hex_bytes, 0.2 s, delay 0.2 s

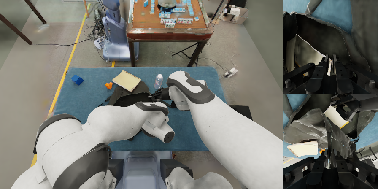R 52 687 275, -73 67 13, -43 -30 -85, 10. L 29 858 208, -31 76 57, 38 65 -66, 8. Camera 890, -1 92 39, 100 1 0

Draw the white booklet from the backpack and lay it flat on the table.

800800800800800800FEA7FE80D7F38107EA7F8FFF
